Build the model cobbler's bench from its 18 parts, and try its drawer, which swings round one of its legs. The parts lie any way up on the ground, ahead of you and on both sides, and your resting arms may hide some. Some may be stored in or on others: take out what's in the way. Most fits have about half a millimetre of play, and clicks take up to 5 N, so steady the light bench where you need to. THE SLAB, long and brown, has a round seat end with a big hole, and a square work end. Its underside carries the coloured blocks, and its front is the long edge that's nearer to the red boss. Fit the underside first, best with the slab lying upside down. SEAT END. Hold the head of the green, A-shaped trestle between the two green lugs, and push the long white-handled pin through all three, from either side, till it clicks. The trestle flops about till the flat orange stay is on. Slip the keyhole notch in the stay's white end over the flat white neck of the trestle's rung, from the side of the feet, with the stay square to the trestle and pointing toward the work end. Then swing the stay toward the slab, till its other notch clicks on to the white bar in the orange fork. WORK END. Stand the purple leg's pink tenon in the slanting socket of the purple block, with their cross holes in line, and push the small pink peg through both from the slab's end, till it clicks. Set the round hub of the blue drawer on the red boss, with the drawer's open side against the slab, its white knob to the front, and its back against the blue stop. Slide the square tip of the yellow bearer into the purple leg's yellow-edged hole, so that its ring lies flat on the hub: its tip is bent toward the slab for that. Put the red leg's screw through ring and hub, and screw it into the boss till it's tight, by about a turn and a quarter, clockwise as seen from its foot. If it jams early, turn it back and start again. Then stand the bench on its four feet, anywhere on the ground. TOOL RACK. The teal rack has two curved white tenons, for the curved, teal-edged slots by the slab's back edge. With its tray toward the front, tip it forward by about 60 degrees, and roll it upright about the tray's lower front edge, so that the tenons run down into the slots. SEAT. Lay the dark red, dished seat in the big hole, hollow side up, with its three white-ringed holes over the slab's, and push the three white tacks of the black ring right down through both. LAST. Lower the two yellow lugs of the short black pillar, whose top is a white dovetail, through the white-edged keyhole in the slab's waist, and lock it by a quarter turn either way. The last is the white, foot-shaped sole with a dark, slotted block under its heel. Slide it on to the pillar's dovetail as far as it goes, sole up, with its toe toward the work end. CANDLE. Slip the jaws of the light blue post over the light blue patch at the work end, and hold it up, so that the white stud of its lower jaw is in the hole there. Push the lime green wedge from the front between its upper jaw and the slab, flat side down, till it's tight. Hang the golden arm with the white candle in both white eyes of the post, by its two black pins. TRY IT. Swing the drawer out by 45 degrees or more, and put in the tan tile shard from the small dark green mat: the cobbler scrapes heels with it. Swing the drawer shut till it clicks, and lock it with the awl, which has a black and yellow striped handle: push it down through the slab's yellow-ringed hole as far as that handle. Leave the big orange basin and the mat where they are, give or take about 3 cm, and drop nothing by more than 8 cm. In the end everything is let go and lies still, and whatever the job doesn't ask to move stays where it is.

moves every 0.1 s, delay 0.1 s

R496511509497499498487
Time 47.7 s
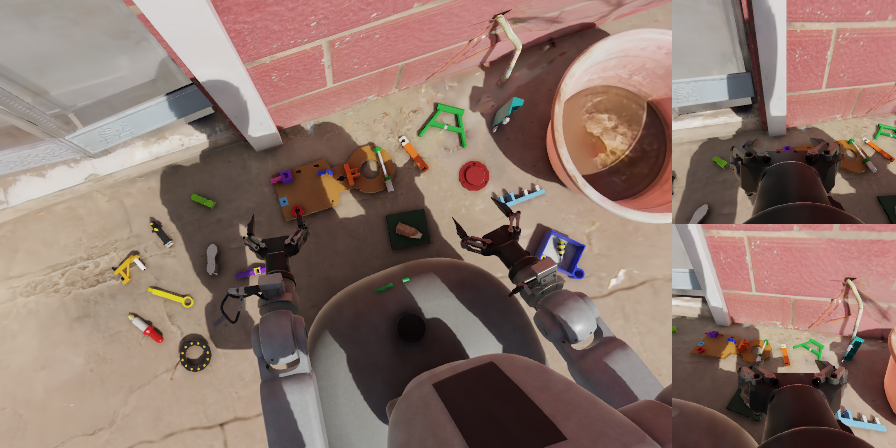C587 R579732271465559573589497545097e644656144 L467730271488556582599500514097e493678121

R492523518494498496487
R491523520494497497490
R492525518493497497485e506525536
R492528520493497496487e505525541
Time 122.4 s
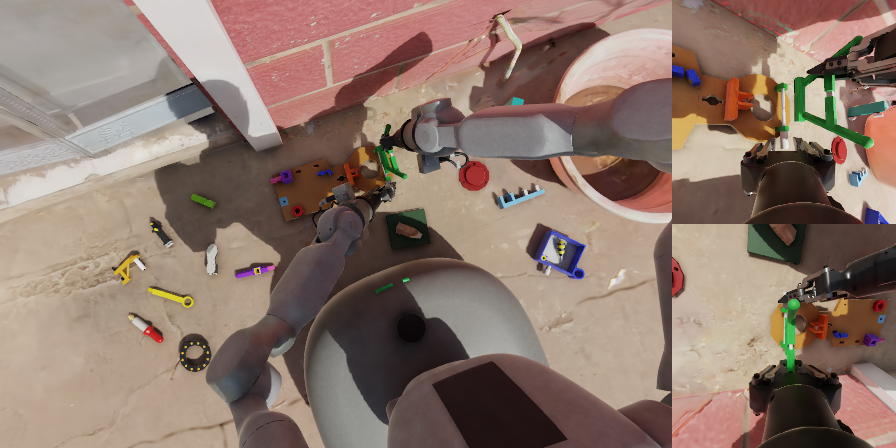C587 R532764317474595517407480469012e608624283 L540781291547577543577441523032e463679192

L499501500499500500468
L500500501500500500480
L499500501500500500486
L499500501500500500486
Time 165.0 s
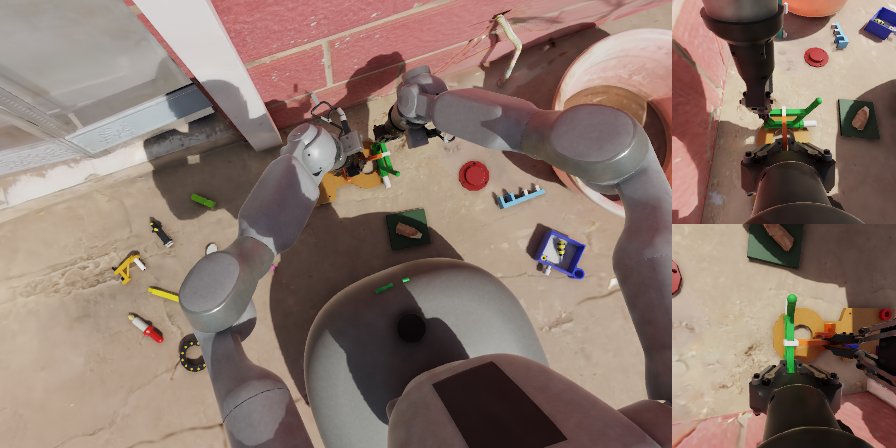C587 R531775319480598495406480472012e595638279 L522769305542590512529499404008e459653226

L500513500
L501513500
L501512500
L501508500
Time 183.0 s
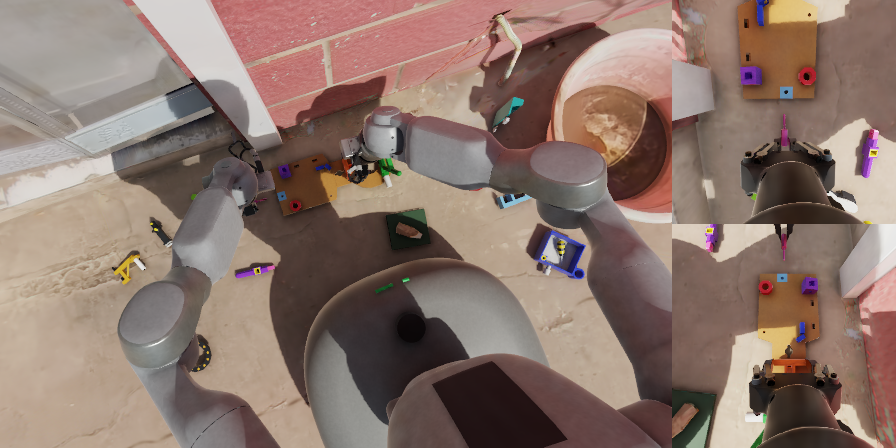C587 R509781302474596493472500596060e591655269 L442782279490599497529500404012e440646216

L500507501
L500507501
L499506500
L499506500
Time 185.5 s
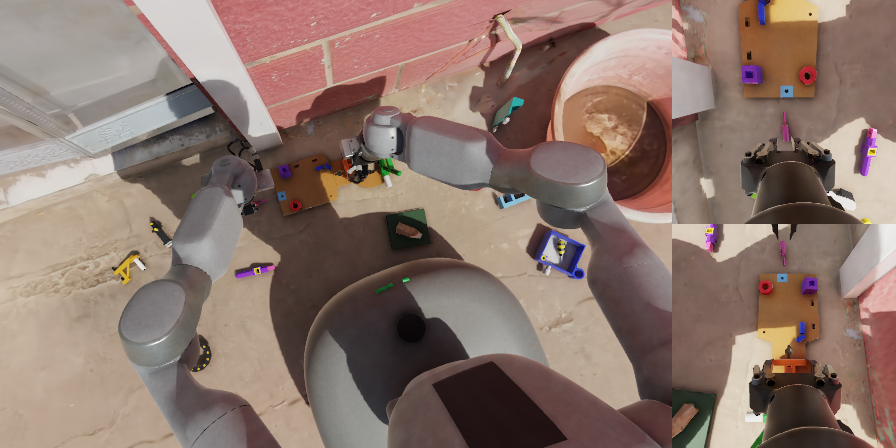C587 R509781302474596493472500596060e591655269 L442780279491600497530500404026e438644214

L497481467503501488500
L498491468504502487500
L497497465503502487500
L498499477501500492500
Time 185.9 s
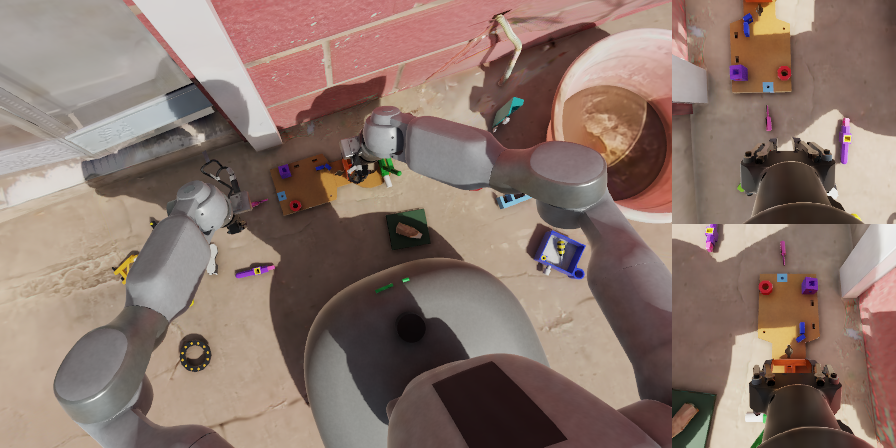C587 R509781302474596493472500596060e591655269 L440773264510600501527499404026e425637199

L496498478502500493507
L498497474504501489507
L488498461502500488505
L493499477501500493500
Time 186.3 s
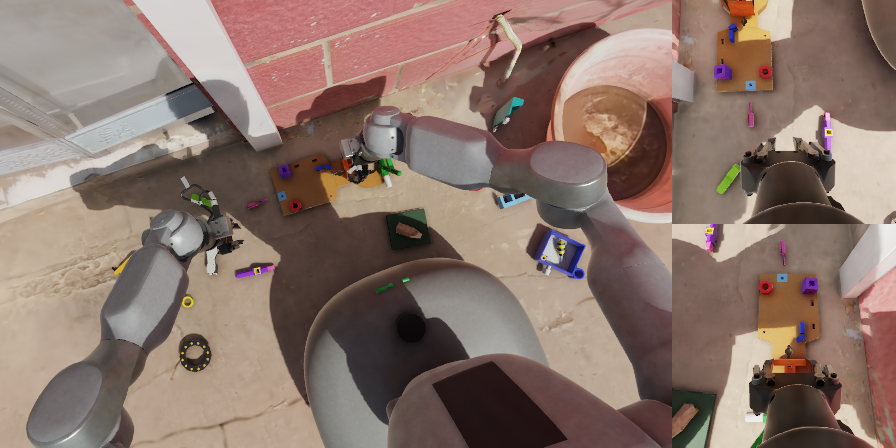C587 R509781302474596493472500596060e591655269 L437772253524597504525498403032e420635188

L495498479502500493500e495500478
L496497473504501489500e495500473
L487499463502500489500
L490499477501500493500
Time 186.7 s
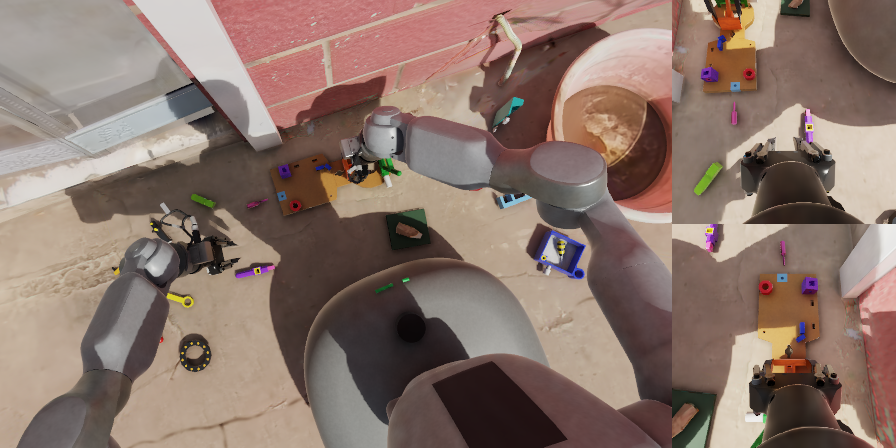C587 R509781302474596493472500596060e591655269 L436772244535594506523498403032e417634180

L493498484502500495506
L496498484502500494506
L492500481501499495500
L493499486501499496500
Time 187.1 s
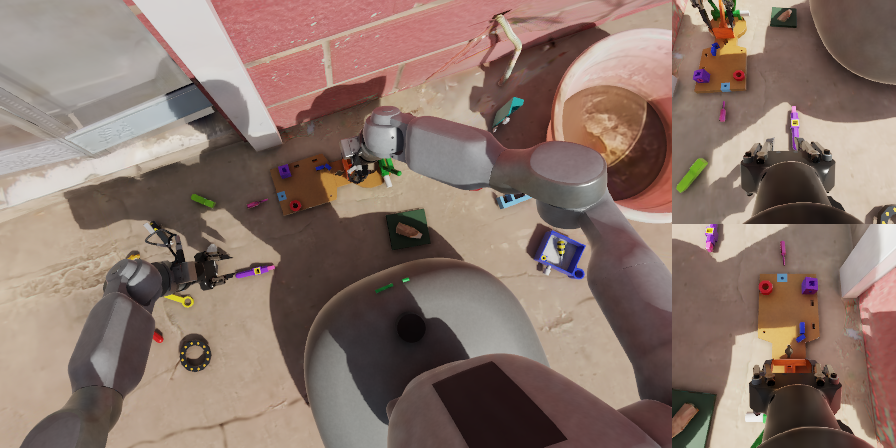C587 R509781302474596493472500596060e591655269 L434771236544590508522498402038e417633175

L495499490501500496500
L496499492501500497500
L496500493501499498500
L497499494501499498500
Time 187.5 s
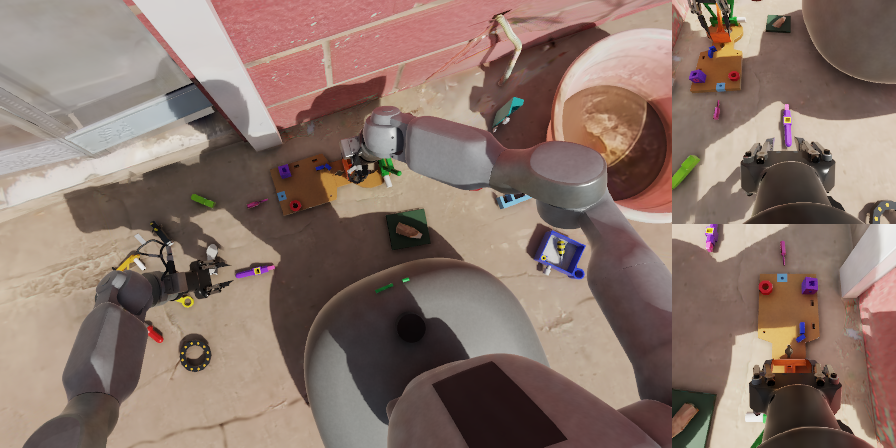C587 R509781302474596493472500596060e591655269 L433771232548587509521498402038e416634174

L496499494500499498500
L496499494500500497500
L497500496
L498500499
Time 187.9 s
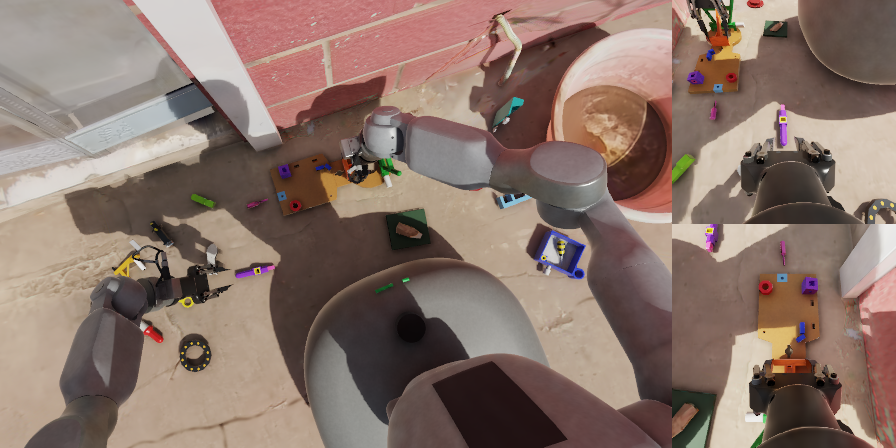C587 R509781302474596493472500596060e591655269 L432771229551585509521497402038e417634173

hold
hold
hold
hold
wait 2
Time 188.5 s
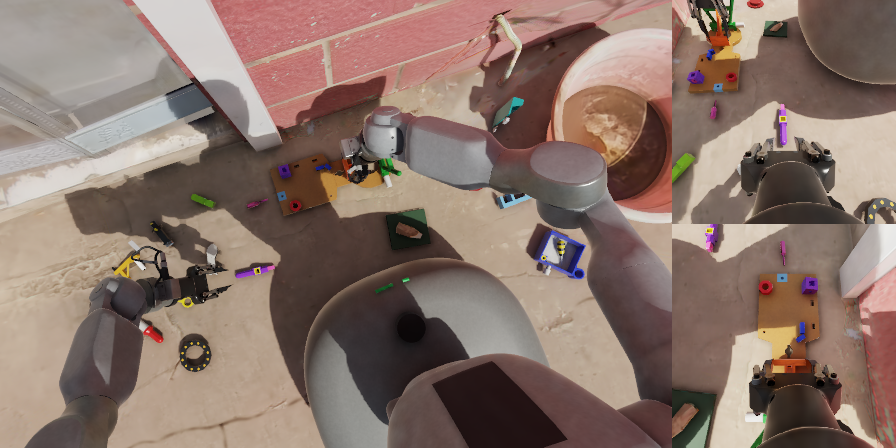C587 R509781302474596493472500596060e591655269 L432771229551585509521498402038e417635173

hold
L508513502
L516526504501499500500
L514521501
L509519498
L508522501
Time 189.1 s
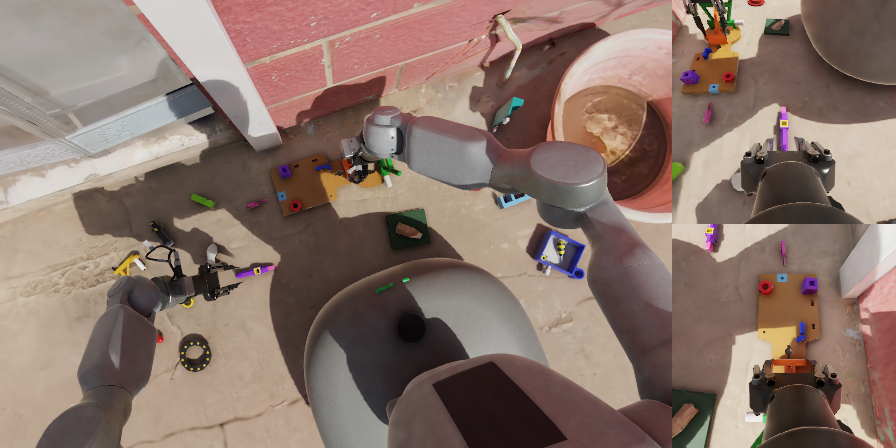C587 R509781302474596493472500596060e591655269 L436778231551585511523499403038e420640176

L515522501
L510517499
L504512499
L503509498
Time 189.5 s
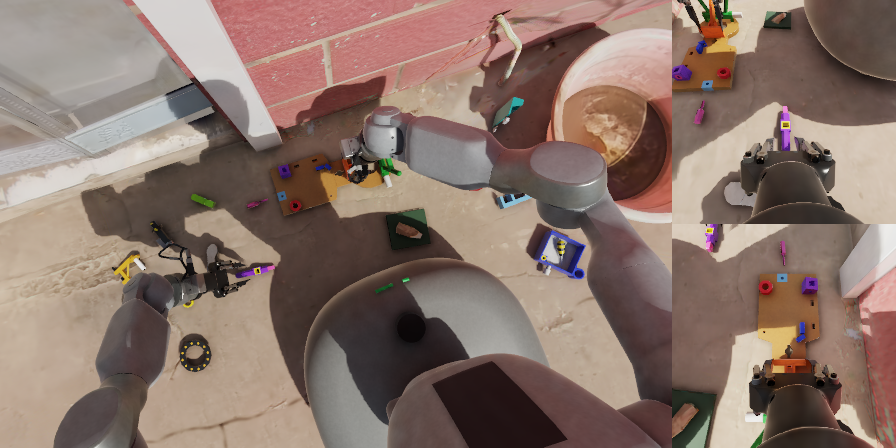C587 R509781302474596493472500596060e591655269 L441785231552585511523499403038e422644178

L502505499500501501462e503506497
L500503498500501501462e501504496
L501500501500500500474
L500500500500500500486
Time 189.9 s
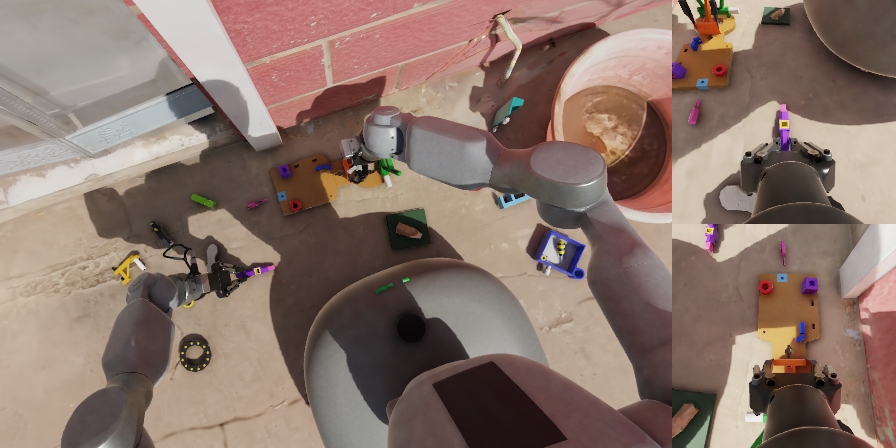C587 R509781302474596493472500596060e591655269 L442787231551585510522499402016e423646178

L500500500500500500486
L500500501500500500486
L500495500
L500491500
L500480501
L501471502
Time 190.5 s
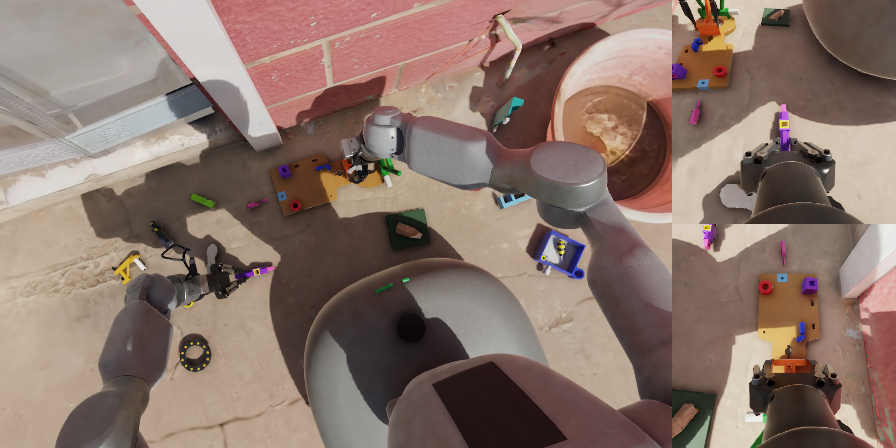C587 R509781302474596493472500596060e591655269 L441784230551586510522498402016e421644176

L502467503
L504467503
L504480502
L503493502
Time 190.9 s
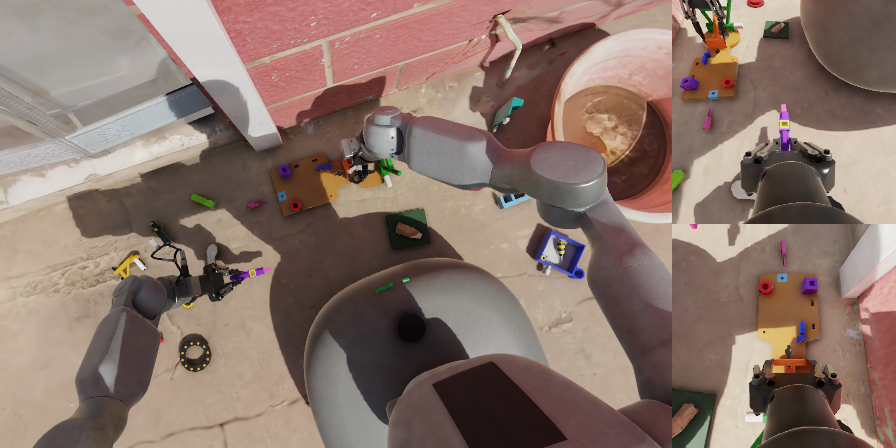C587 R509781302474596493472500596060e591655269 L441772231550586510522498403016e417636171

L503500501
L501500500
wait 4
L503497511503505505490
L506494522506510510490
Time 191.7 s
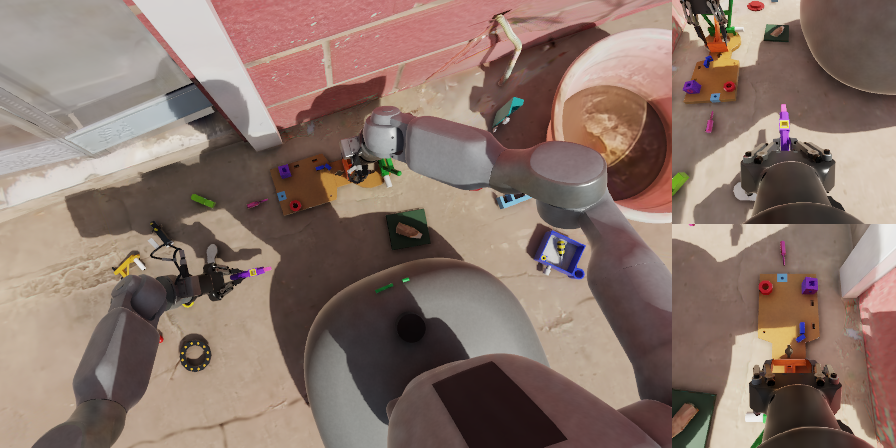C587 R509781302474596493472500596060e591655269 L441772232548587510520500402016e416634171

L512490529508513511490
L512491527508513512490
L511491526508512512490
L512491526508512511490
